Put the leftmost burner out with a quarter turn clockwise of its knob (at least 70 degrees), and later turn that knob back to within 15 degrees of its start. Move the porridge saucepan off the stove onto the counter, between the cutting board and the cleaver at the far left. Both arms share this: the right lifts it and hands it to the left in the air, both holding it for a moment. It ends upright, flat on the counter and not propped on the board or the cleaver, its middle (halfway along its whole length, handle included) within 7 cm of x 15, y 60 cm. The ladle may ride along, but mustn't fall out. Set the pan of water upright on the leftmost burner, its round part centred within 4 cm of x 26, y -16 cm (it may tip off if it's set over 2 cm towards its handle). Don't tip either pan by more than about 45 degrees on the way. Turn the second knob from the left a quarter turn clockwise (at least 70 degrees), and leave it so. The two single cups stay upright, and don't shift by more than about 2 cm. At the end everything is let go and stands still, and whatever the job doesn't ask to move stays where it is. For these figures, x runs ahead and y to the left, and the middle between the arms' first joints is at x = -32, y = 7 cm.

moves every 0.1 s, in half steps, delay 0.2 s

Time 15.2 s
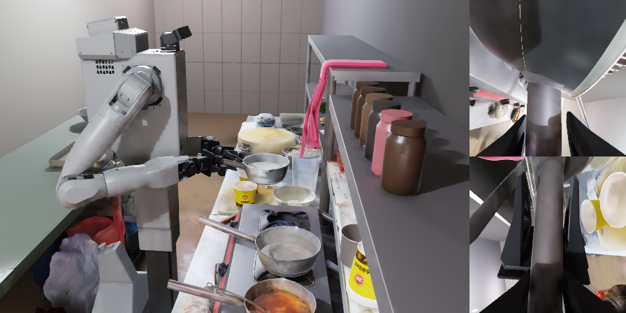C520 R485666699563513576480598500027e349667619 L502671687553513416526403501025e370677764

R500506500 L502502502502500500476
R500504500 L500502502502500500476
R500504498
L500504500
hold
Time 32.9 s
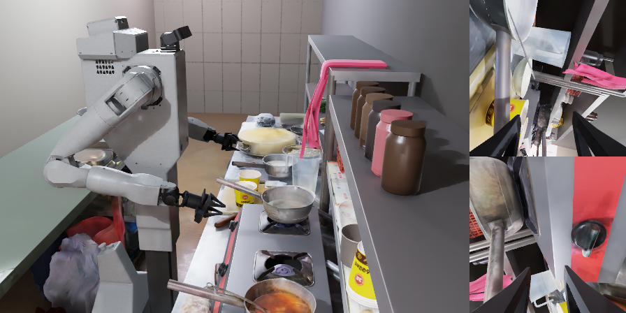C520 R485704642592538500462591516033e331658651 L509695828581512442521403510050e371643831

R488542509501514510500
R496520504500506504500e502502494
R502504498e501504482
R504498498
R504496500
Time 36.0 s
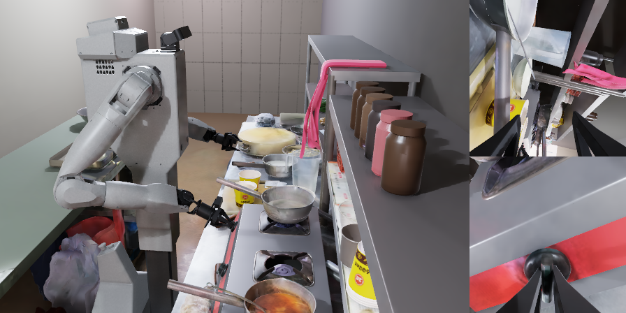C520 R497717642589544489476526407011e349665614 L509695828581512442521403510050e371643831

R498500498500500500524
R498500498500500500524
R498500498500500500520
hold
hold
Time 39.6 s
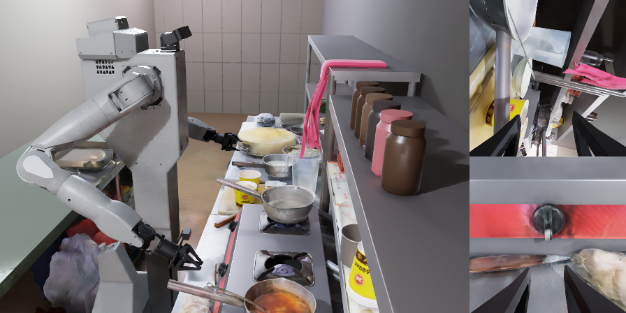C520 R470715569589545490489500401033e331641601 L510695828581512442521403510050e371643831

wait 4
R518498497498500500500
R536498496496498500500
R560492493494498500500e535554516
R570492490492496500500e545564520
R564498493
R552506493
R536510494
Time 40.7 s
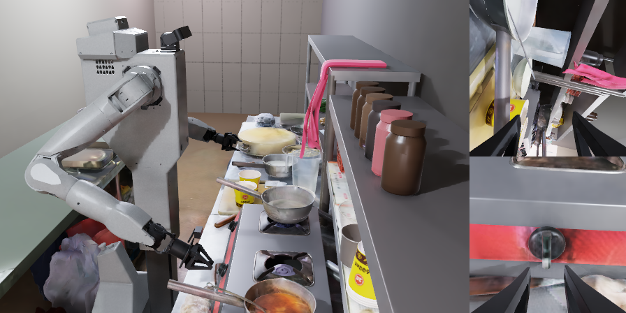C520 R483714567589545489490496401033e337648603 L510695828581512442521403510050e371643831

R522512495e523532519
R510508495498500500473e511526523
R502508502502502500473
R500504502502500500485
hold
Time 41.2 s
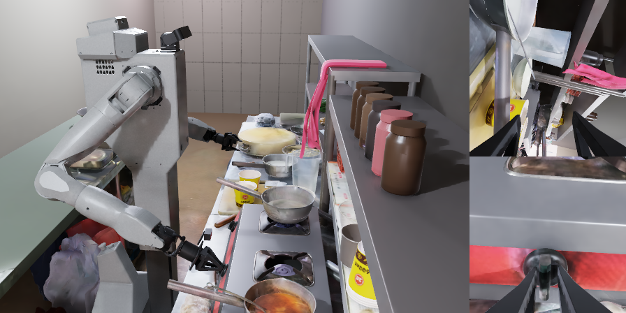C520 R488716567589545490491496401011e342655605 L510695828581512442521403510050e371643831

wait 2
R498502498522512497490
R498502498544524496490
R498504500572536492490
R500504502584544489490
R500504502590548489490e539572620
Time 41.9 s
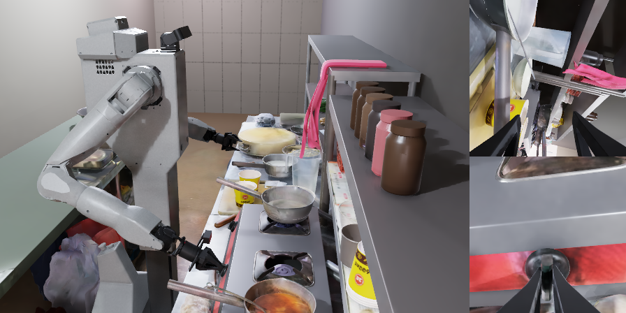C520 R488716566589545490478523405011e344660612 L510695828581512442521403510050e371643831

R500504504592548489490e551574627
R500504504595550487490e563570627
R502502506572536490490e551550595
R502502506576540490490e561548597
R502500506568536490490
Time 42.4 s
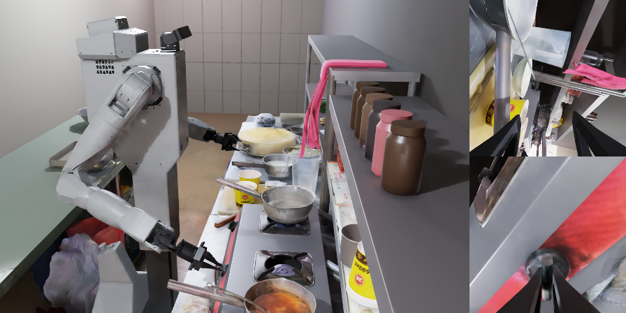C520 R487716566588546490455576452011e352672633 L510695828581512442521403510050e371643831

R504500506558530491490
R504500508530516494490e517510525
R506498508510506497490e498498500
R506496502500500498524
R500500502500500500524
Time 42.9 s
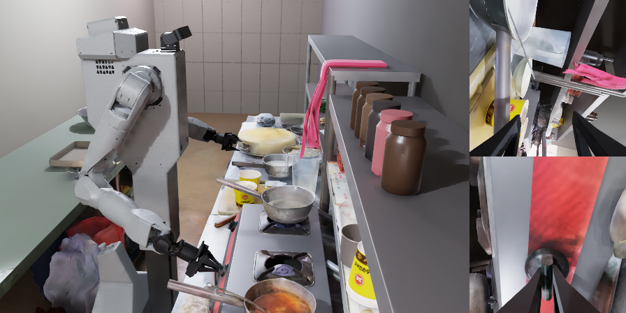C520 R487717565588546489454588493011e361679646 L510695828581512442521403510050e371643831

R502498502500500500520
R502498504
hold
hold
hold
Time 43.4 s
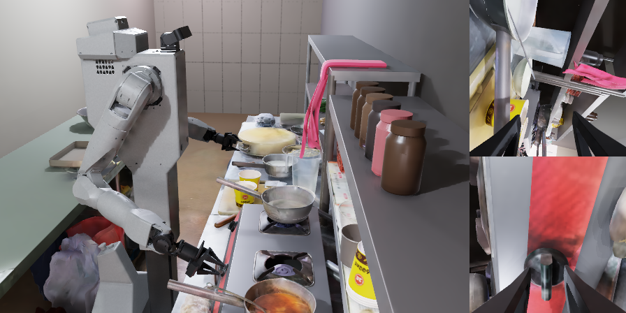C520 R487717566588546489453588493033e359677645 L510695828581512442521403510050e371643831

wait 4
R490494501
R480490501
R458478504
R436476505e428462496
R424474508e416452495
R422476504
R444476503
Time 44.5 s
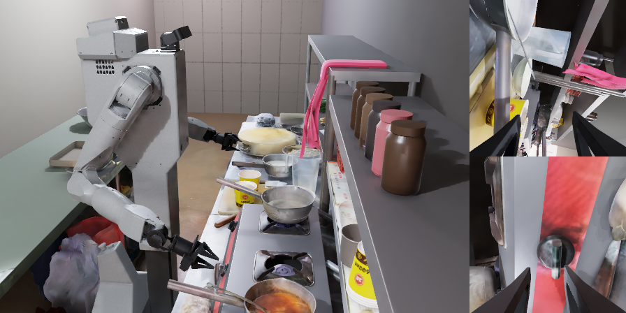C520 R479711568589545490454589493033e352674646 L510695828581512442521403510050e371643831

R460486504
R486492507
R494498504
hold
hold
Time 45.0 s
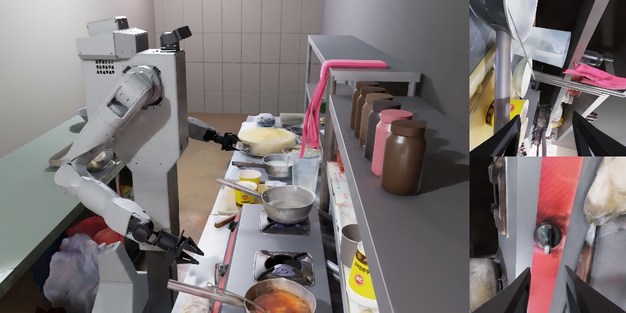C520 R470708568588546489453588493033e343668647 L510695828581512442521403510050e371643831

hold
hold
hold
hold
hold
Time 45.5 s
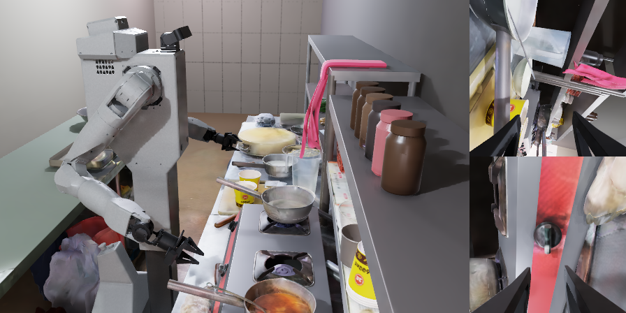C520 R470708568588546489453588493033e343668647 L510695828581512442521403510050e371643831

hold
hold
hold
hold
hold
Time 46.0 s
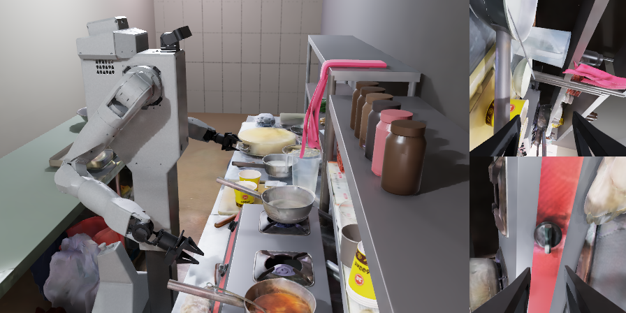C520 R470708568588546489453588493033e343668647 L510695828581512442521403510050e371643831

done
